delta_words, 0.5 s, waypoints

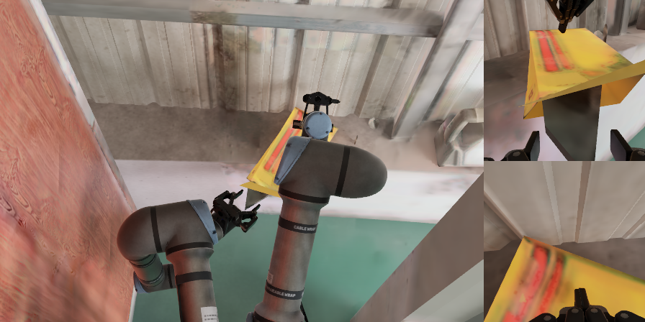R 225 1889 919, 5 91 42, 99 0 -13, 1. L 25 1936 686, 64 37 67, 73 0 -69, 69. Camera 2564, 0 92 39, 100 0 0

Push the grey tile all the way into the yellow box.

R right 0 close 1 L left 33 down 5 near 53 tipaway 10 ccw 1 tipright 10 close 59
